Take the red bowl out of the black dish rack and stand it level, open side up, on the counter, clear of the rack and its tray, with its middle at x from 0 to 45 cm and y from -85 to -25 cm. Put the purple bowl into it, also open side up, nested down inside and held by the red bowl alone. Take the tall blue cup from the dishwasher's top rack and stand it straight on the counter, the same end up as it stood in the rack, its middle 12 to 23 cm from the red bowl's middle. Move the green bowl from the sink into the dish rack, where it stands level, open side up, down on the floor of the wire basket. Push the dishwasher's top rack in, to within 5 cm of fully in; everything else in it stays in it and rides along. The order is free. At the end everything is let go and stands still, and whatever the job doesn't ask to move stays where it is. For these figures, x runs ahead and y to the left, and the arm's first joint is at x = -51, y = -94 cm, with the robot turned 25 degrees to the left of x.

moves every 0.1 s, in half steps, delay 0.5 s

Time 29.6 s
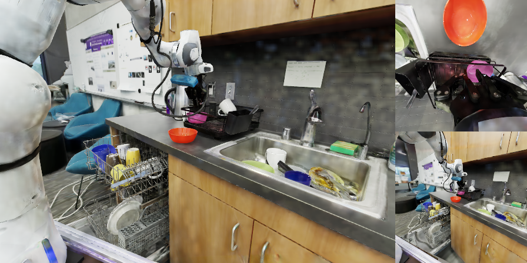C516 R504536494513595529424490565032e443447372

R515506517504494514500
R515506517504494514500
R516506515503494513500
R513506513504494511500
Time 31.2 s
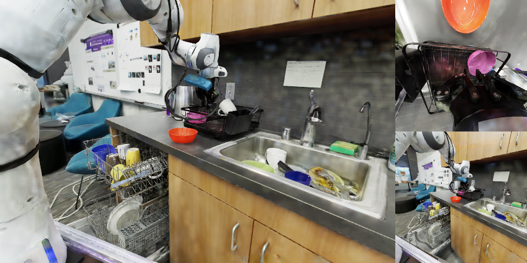C516 R513538500499593535424476560032e453456376

hold
hold
R500512503
R499524507
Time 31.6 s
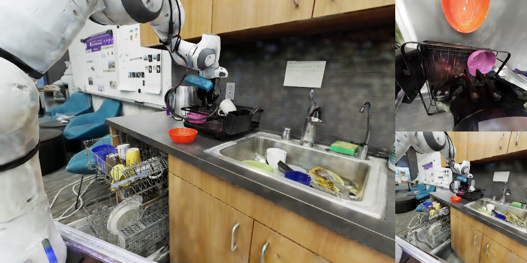C516 R513538501499593536424476560032e454457376

R499542517
R500552523
R501552527
R503544528
R505534529504502495500
R506526528505502494500
R507520526505502494500
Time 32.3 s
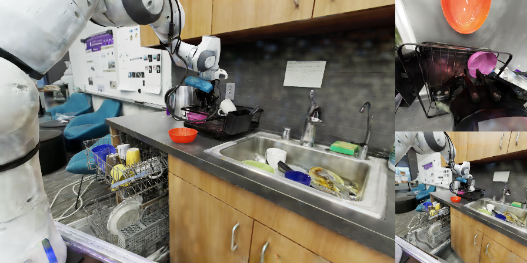C516 R513541501498594535424476560032e454458377

R507518523505502494500
R508518522505502494500
R508518522502502494500
R508516519502502494500
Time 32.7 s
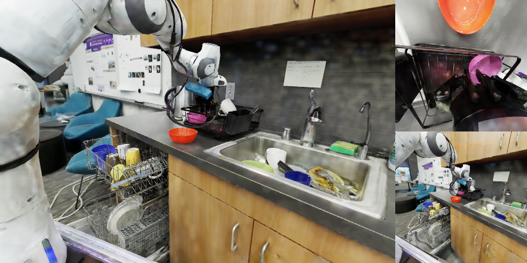C516 R512548503496594534424475560032e456462379

R506510518502502494500
R507506513502502494500
R508502512502502494500
R507502511502502494500
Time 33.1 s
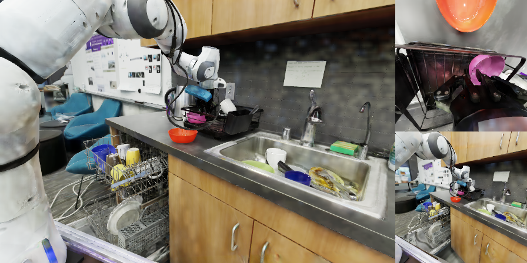C516 R512551505496594534424475560032e456464381

R507502511502502494500
R507502508502502494500
R506504505502502494500
R506502502
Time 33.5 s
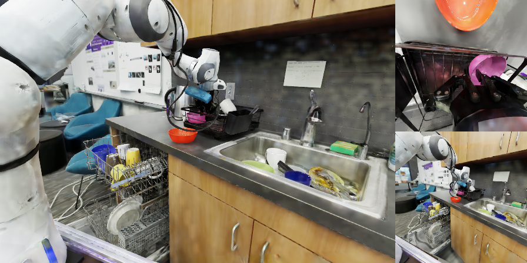C516 R512552505496594534424475560032e456465382

R504502498
R504502495
R501500496
R499500494
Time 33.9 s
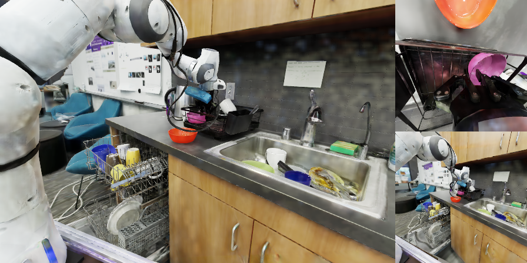C516 R512552507497593536423475559032e456466382

R498500496
R498500496
R498500496
R498500496
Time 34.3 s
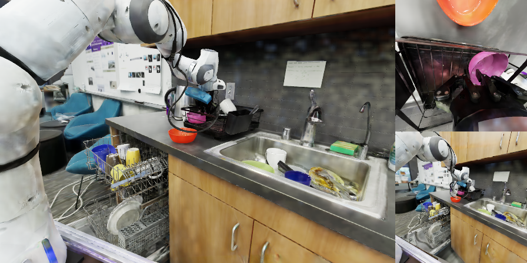C516 R513552507499593536423476559032e456466382

R498500496
R498500496499500502468
R498498496499500502468
R498498496500500500471
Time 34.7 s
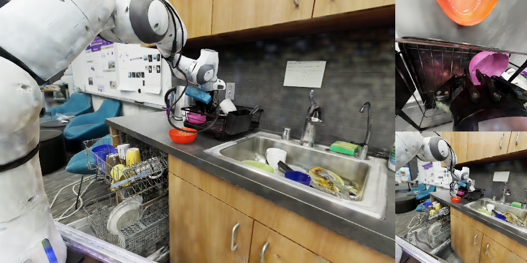C516 R513552507499593536424476560032e456466382

R497498497500500500481
R497498497500500500491
R497498497500500500494
R497498497500500500494
R497498497500500500494
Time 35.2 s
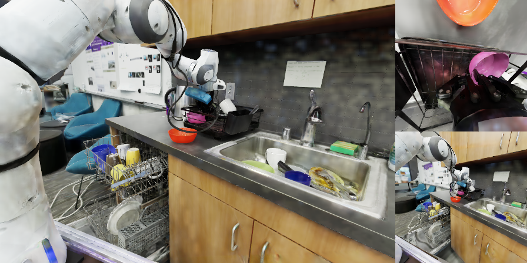C516 R513552507499593536424476560009e456466382

hold
hold
hold
hold
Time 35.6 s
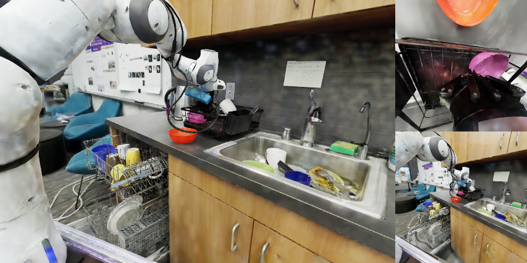C516 R513552507499593536424476560006e456466382

R504484501
R504470501
R509428495
R513392487
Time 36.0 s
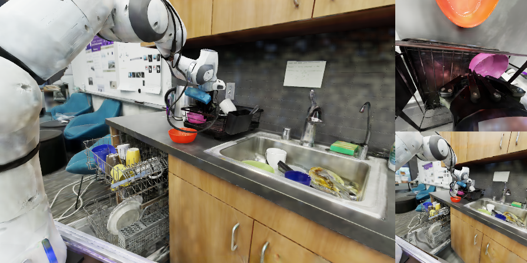C516 R513552507499593536424476560006e456465382

R512382476
R508382468
R495406452495498503494
R483430438493498505494
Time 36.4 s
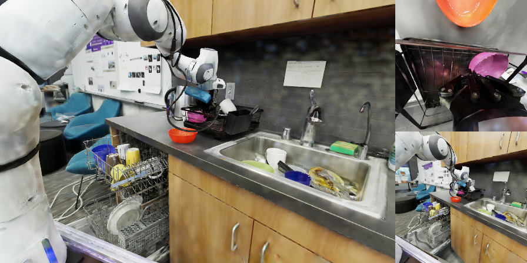C516 R513550507500593536424476560006e455464381

R466460421495498506494
R453478408495498506494
R444492401496498505494
R437496400
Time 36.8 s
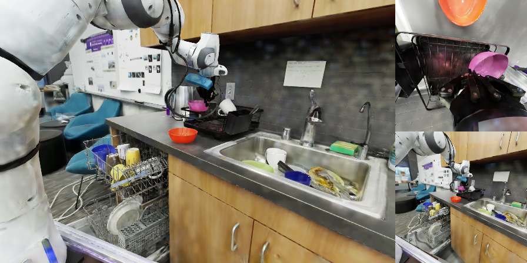C516 R514533505501593538424477560006e453458377

R434500403
R436510405502496504494
R439518407505494504494
R447534413505494504494
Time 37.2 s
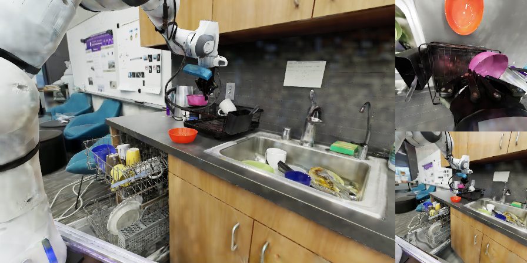C516 R512526495501594535424478561006e450449370

R454544420504492501494
R463558431504492501494
R471562443504494501494
R481546467504494501494
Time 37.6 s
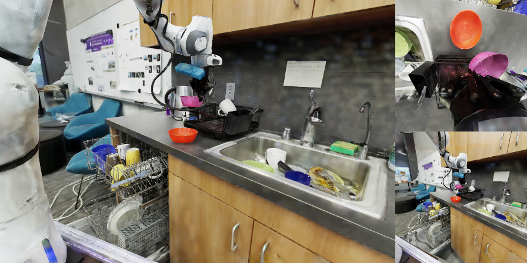C516 R504527482501594534425478563006e443439361

R488540480504494501494
R493534492504494501494
R495530496507492501494
R497528500507492501494
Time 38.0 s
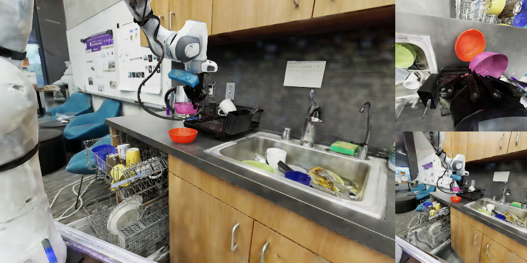C516 R498536468500594534425478563006e438434354

R499524504506494502494
R501520508504494501494
R503516513504494501494
R503514515504494501494
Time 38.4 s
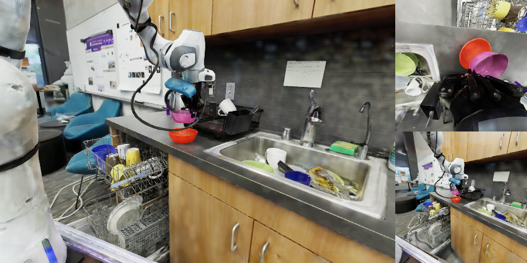C516 R497543464501594533426478563006e437434353

R503516518506494502494
R503518518506494502494
R505514519506492502494
R504508521506492502494
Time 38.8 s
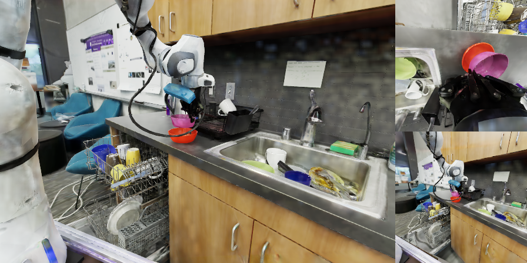C516 R496548461501594533426478563006e438434353

R504504524506494502494
R506500525506494499494
R504498527506494499494
R503500525504494501494
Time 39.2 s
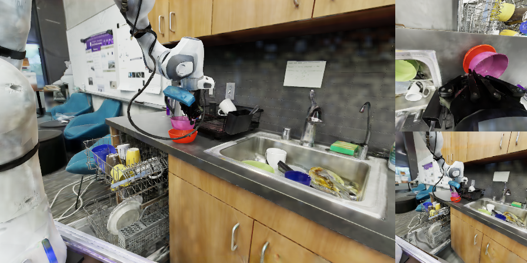C516 R496550460500594533426478563006e438434353

R502500522504494501494
R508500519
R509498515
R507498511
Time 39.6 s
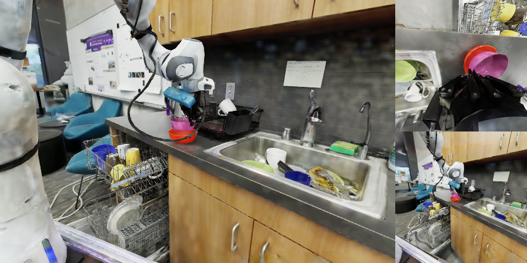C516 R496551460500594534425478563006e438434353

R502498507
hold
hold
R495500496
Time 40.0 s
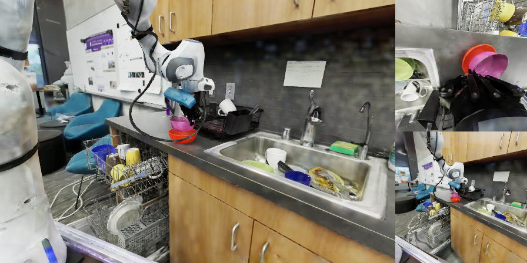C516 R496551462500594535424477560006e439434354

R497500495
R497500495
R497500495
R497500495
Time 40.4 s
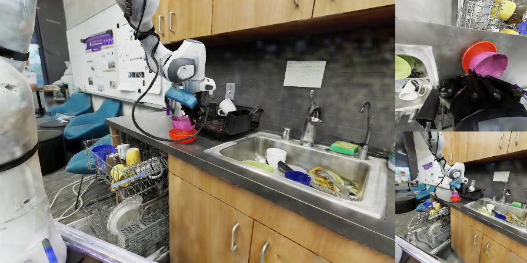C516 R497551463500593536423477560006e440435355

R497500495
R497500495
R497514495
R497526495
R497534495
R500536497
R503532500
R504528501
R506524502
R503522503
R503522503
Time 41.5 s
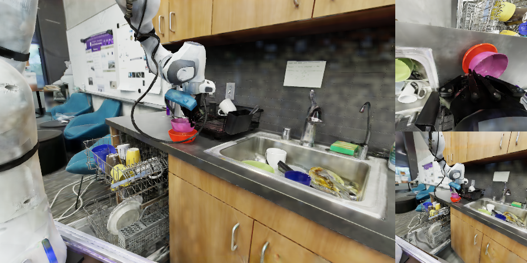C516 R496554462498594535424476560006e441436356

R503516503
R504512501
R506506502
R506504502
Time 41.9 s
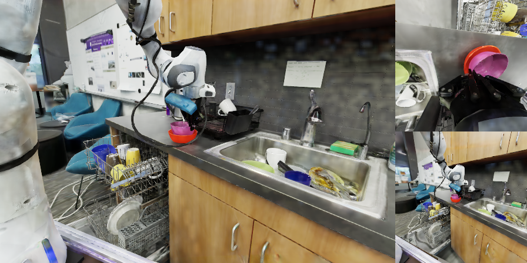C516 R496557462498594534424476560006e442437357

R506504502
R504504501
R503504500
hold
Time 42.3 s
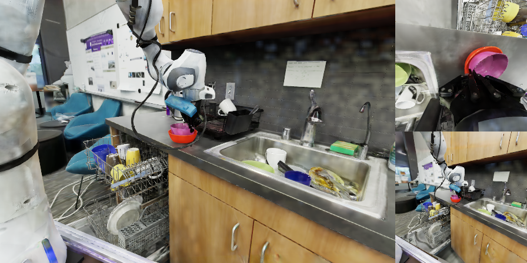C516 R496559462497594534424476560006e443437358

hold
hold
hold
hold
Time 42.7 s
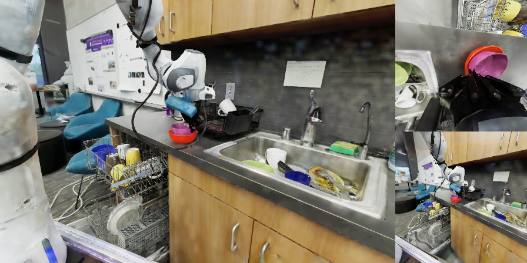C516 R496559462499594535424476560006e443437358

R500498500500500500526
R499498502500500500526
R499498502500500500525
R500498500500500500516
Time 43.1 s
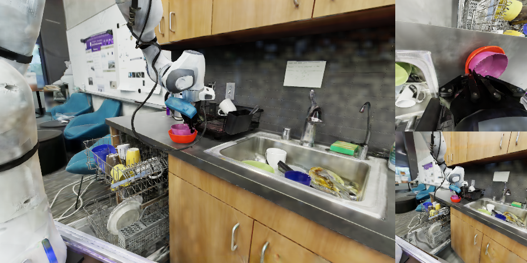C516 R496560462499593536423477560006e443438358

R500500500500500500506
hold
hold
hold
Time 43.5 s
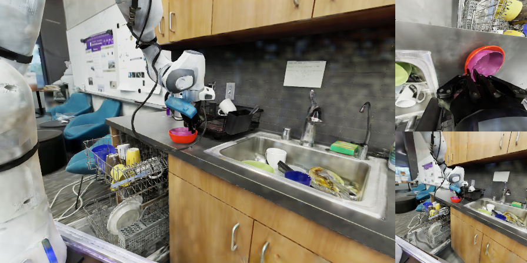C516 R496560462499593536423477560021e443438358

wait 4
R500490497
R501480496
R507454485
R511428473
R531428455497502497500
R545438438495502496500
R559468427492504494500
R566496422489504491500
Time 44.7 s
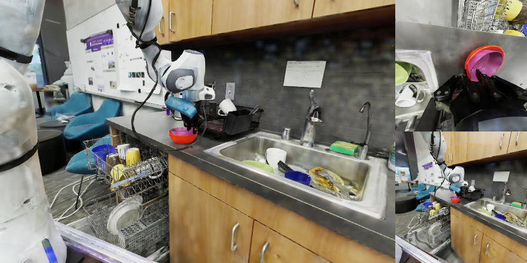C516 R497559462500593536423477560032e442437357

R569514424489502491500
R569526430489502491500
R573532438490502490500
R576536443492502488500
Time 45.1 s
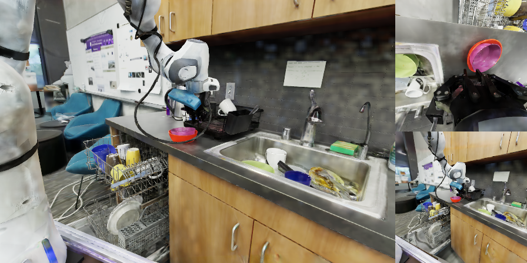C516 R504549458504592538424478562032e440434353

R577546452492502488500
R578554455493502487500
R578558457493502487500
R578562460493502487500
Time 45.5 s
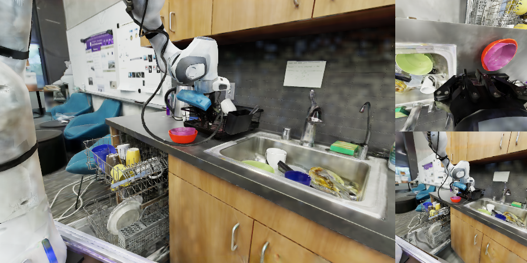C516 R513551449507593535425482564032e441434351

R579564463493504487500
R575562468493504487500
R558546482493502489500
R553542489495500491500
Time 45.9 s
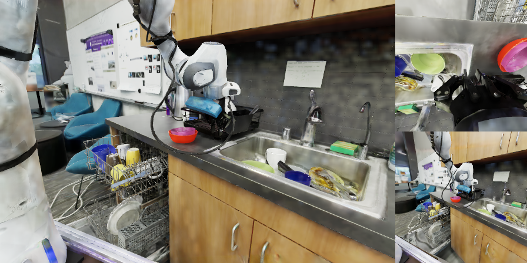C516 R526557441514594532426488566032e446436352

R549534493496500492500
R549532493495500493500
R546530494495498493500
R542528495495498493500
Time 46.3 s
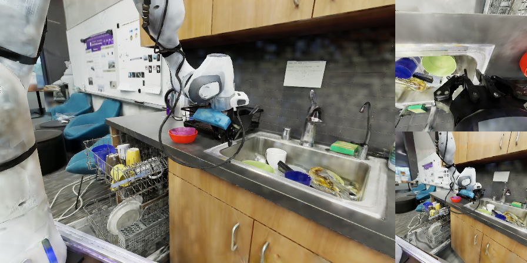C516 R534565435520593530428493569032e451439355

R537524496495498493500
R532522498497498495500
R531520499497498495500
R530518498497498495500
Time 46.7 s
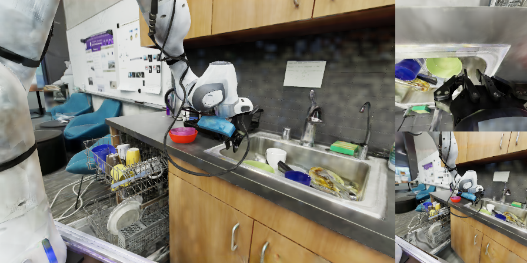C516 R539570432523593528429496570032e454442357

R530518498497498495500
R526514500495498496500
R523510503
R520508504
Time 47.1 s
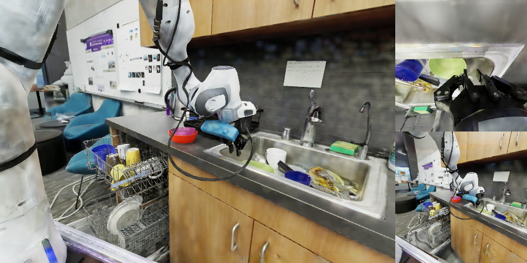C516 R542573431524593528429498570032e457444358

R516506505
R515506504
R513504506
R512506504
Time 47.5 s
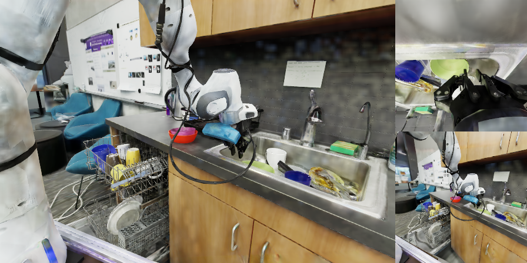C516 R544575430526593527429499571032e458445359

R506504505
R499504504
R496502502
R494500501
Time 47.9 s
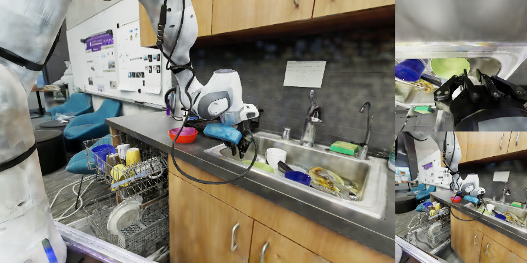C516 R545575430526593527429500570032e458446359

R496498499
R497498497
R497498497
R497498497
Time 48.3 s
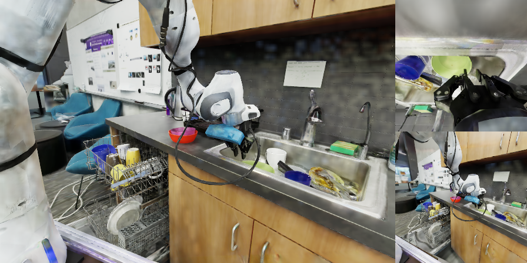C516 R547576431527593526428501569032e459447360

R497496497
R498496499
R498496499
R500508503495500506500
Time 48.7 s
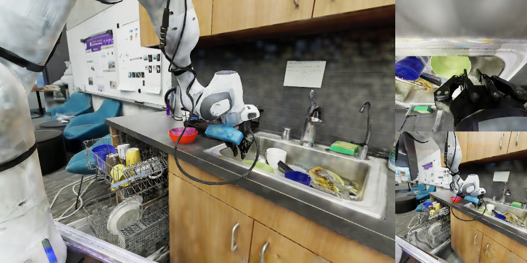C516 R546576431527593526428501570032e459447360

R502518504487500513500
R507534511488500511500
R515546517492500507500
R516556518
R516560515
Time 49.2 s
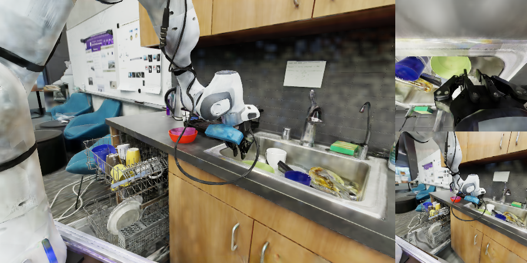C516 R546576431526593525428501570032e459447360

R517552514
R517542514
R516532515500500500500
R514528514
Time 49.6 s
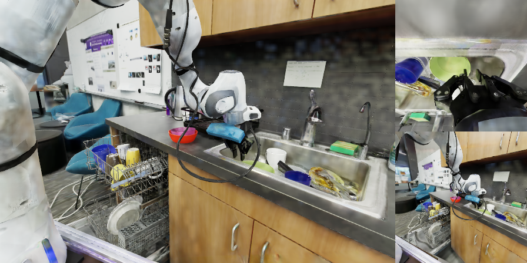C516 R546578431521596521428500570032e460449362

R513528513
R511530512
R510526510
R508520509
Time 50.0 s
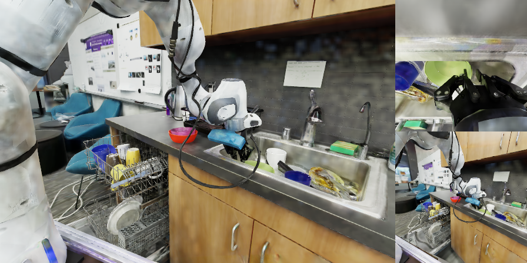C516 R547585432519596519428501570032e463453365

R508514509
R507510508
R507510508
R505510507
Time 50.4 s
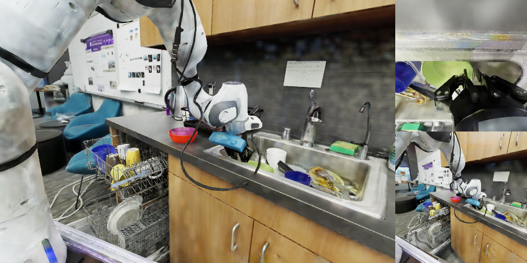C516 R548587432519596519428501570032e464455366

R503510505
R503508505
R503504505
R502500504
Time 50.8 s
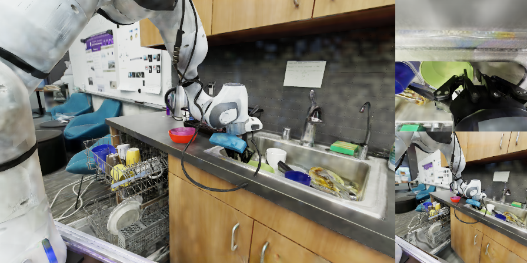C516 R548588433519596519428501570032e465456367

R502498504
hold
hold
hold
